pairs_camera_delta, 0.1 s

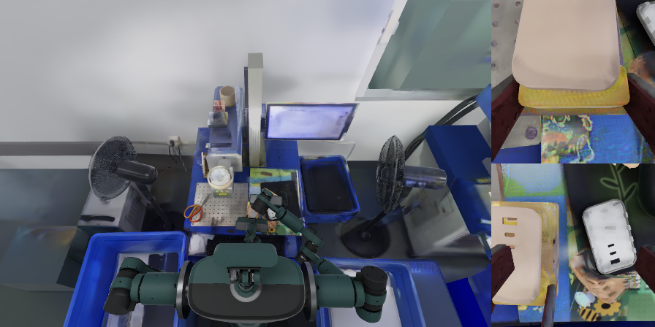R 100 219 1379, 3 33 94, 100 7 -5, 75. L 40 290 1399, 8 -10 99, 99 9 -7, 54. Camera 1490, -2 -55 -83

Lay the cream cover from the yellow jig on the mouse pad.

R: position x=-33 y=-1 z=+8 rotation rx=-3.2 ry=+1.2 rz=+1.7 grip=+1 | L: position x=+16 y=+2 z=+9 rotation rx=+0.2 ry=-0.1 rz=+0.5 grip=-40
